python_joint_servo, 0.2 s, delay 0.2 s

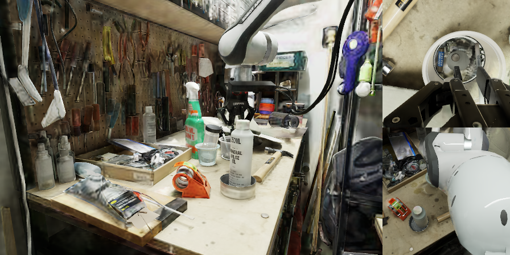R joints -17 19 -12 -107 6 128 18, 557 -293 91, 0 2 -100, 78 63 1, 26. Camera 313 492 264, 46 -87 -18, -88 -47 -2
arm.servo_j([-0.296, 0.337, -0.212, -1.872, 0.107, 2.231, 0.323])
arm.gripper.move(0.026)

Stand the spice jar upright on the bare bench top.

arm.servo_j([-0.185, 0.061, -0.172, -2.069, 0.081, 2.346, 0.450])
arm.gripper.move(0.074)
